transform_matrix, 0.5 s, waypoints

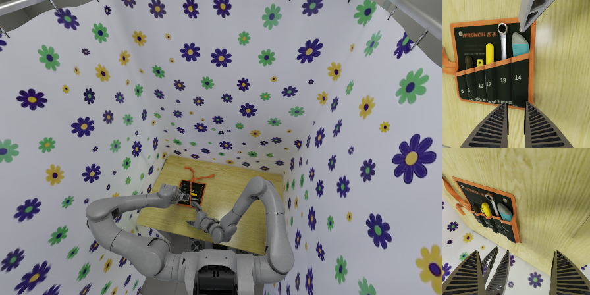R 338 199 92, 53 64 -55, -82 23 -52, 119. L 431 303 78, 26 10 -96, -96 14 -25, 28. Camera -62 -25 1293, 62 2 -79, 3 -100 -1
right matrix: 0.209 -0.819 0.534 0.338 -0.728 0.234 0.644 0.199 -0.653 -0.524 -0.548 0.092; gripper: 0.119
left matrix: -0.113 -0.958 0.263 0.431 -0.984 0.145 0.104 0.303 -0.138 -0.247 -0.959 0.078; gripper: 0.028

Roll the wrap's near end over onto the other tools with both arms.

right matrix: 0.363 -0.734 0.573 0.377 -0.770 0.109 0.628 0.170 -0.524 -0.670 -0.526 0.091
left matrix: -0.113 -0.958 0.263 0.430 -0.984 0.145 0.104 0.303 -0.138 -0.247 -0.959 0.078; gripper: 0.030
